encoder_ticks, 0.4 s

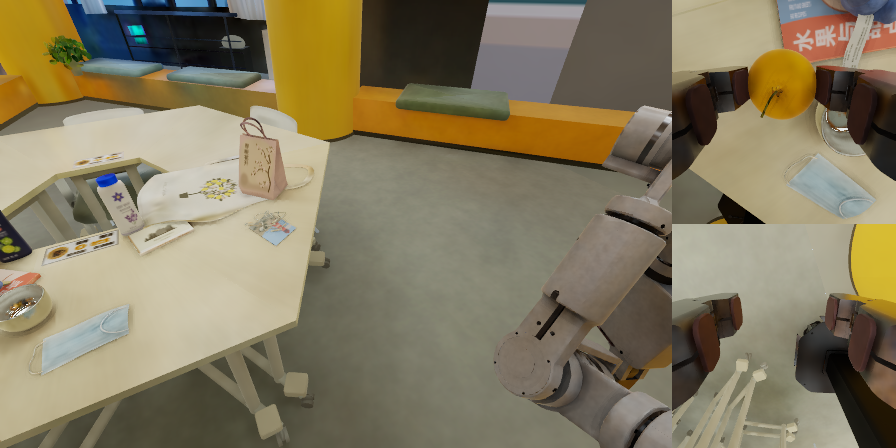R joints 154 -108 -63 -99 120 -142 -144, 360 -441 63, 1 0 -100, -100 -1 -1, 101. L joints -136 -51 83 -81 -20 127 -52, 449 853 90, 5 13 -99, 95 -33 1, 71. Torso joints 193. Base. Camera 60 0 677, 78 1 -63, 0 -100 -1
3798,822,1334,925,3418,435,415,101,495,1472,2995,1130,1818,3493,1451,71,193,0,0,2048

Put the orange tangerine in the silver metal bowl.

3798,822,1334,925,3418,435,415,101,354,1397,3161,1160,1784,3507,1463,70,193,0,0,2044
